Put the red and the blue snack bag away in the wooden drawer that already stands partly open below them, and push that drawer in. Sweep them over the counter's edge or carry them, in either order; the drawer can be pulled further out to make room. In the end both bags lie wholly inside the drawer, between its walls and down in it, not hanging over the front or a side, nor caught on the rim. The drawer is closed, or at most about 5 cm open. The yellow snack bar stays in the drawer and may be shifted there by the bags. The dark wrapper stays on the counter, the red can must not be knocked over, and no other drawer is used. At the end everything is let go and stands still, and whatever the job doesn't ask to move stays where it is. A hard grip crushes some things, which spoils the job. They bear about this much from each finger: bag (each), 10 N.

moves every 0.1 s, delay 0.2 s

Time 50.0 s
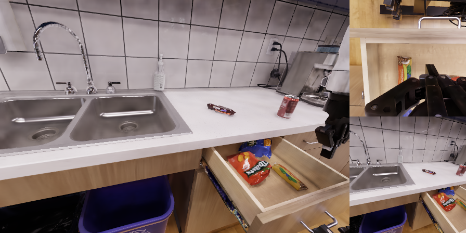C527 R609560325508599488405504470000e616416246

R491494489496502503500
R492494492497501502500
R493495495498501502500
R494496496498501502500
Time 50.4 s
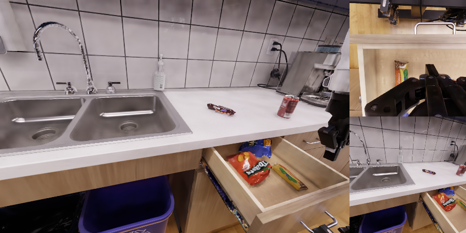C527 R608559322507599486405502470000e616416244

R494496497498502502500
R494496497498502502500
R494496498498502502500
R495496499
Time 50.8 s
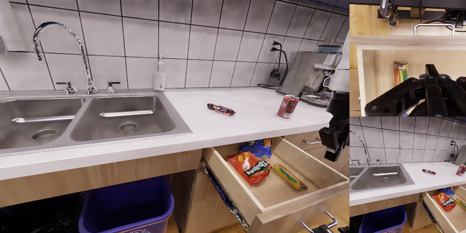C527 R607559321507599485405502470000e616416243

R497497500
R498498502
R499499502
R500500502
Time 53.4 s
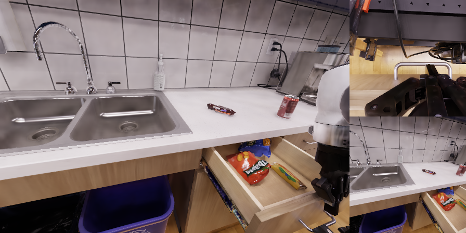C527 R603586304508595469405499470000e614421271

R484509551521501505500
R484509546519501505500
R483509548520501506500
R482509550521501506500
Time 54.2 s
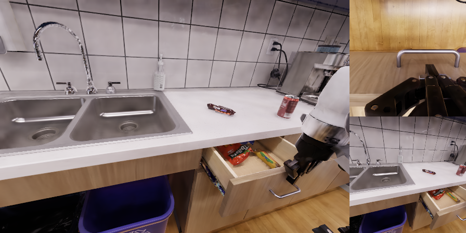C527 R597589329499600505405501470000e612425280

R479508550518501507500
R479508552517501506500
R481507543514501505500
R480506546513501505500
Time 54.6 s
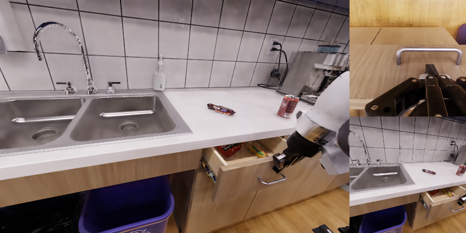C527 R594590341494597522405501470000e607430287

R480506545512501505500
R481504545511502505500
R484504536509502505500
R485503532508502504500
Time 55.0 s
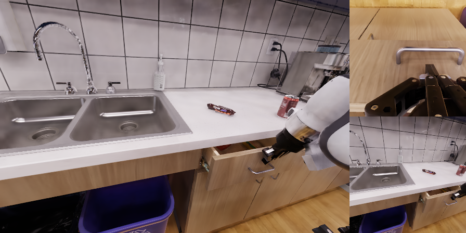C527 R591591352491594532405502470000e603435293

R485503528507502504500
R486502525507502504500
R486502523506501504500
R487502520506501504500
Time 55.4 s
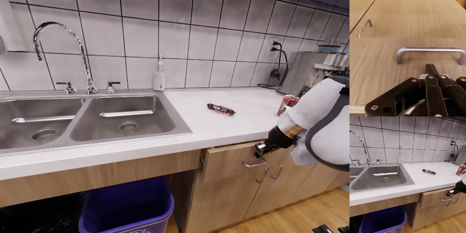C527 R588592360490593537405502470000e602439297

R487502518505501504500
R488502517505501504500
R488501516505502504500
R488501516505502505500
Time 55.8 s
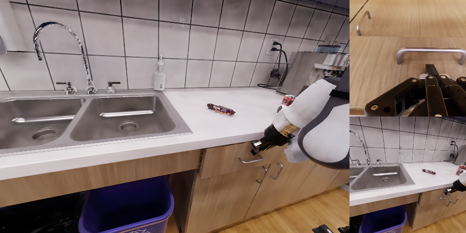C527 R587592364490592539405502470000e601441298

R488501513505502504500
R489501510504501504500
R490501508504501504500
R490500506504501504500
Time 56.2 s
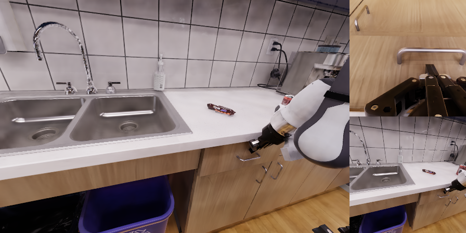C527 R586592367489591541405502470000e600442299

R490500505503501504500
R491500505503501504500
R491500504503501503500
R492500503502501503500
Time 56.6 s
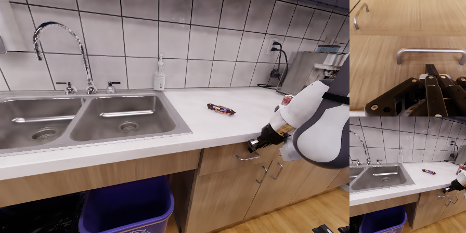C527 R586592367489590542405502470000e600443300

R493500502
R495500500
R498499500
hold
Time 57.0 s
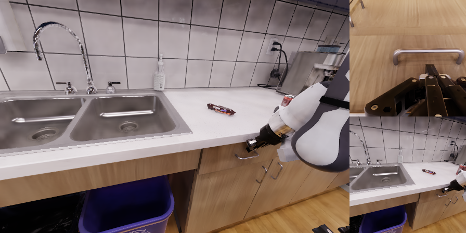C527 R584593368487589544404500472000e599444301

hold
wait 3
R504491487497499499514
R508484474495499498505
R511480466493500498500
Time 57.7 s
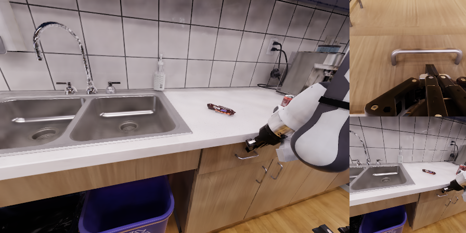C527 R584593368487589544404500471001e599444301

R516468454489500497504
R520458445486501495510
R521444446483501494533
R520434449482501494525
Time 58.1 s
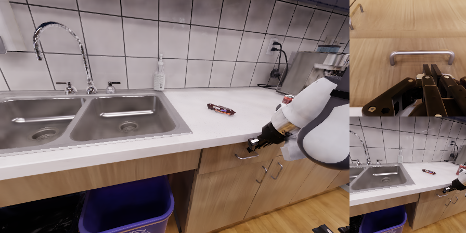C527 R584589364487591540404499471012e602438296

R518427454481500494540
R520444462486500494537e526460415
R522444462486499493527e508469412
R519445460484498493540
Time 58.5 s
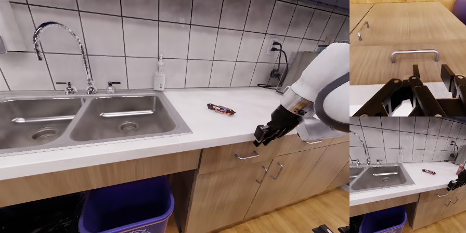C527 R585573356490596527404498473041e612424278

R516440459483497494532
R513454467487498496522
R510471474491498498513
R507490478494498499500
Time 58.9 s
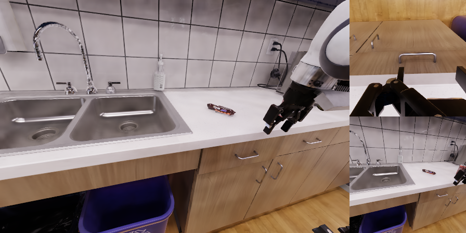C527 R589557351496599515404500473078e614418258

R505502480494498500500
R504506481495498500500
R504506482495498500500
R504504485496499500500
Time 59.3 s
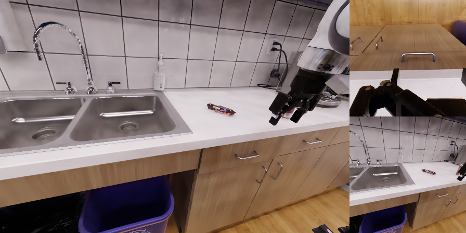C527 R590551349497599513404501473086e614416250

R504502490
R503499494
R502498497
R501497499
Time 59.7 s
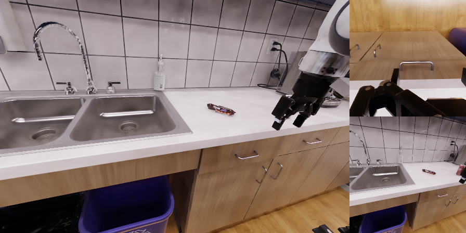C527 R591553345497600508404499471086e614416250

hold
hold
hold
hold
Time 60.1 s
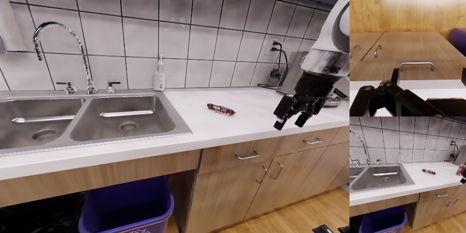C527 R591552345497600508404500471086e614416248

hold
hold
hold
hold
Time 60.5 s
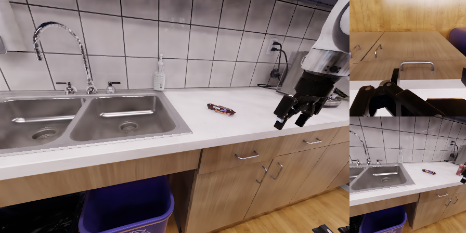C527 R591552345497600509404500471086e614416248

hold
hold
hold
hold
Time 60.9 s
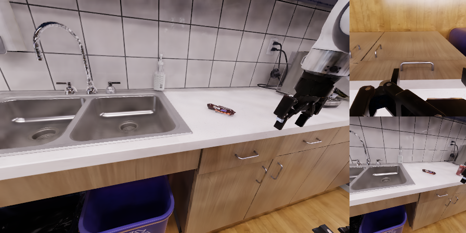C527 R591552345497600509404500471086e614416248

hold
hold
hold
hold
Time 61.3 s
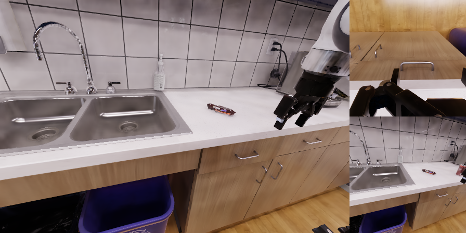C527 R591552345497600509404500471086e614416248

done
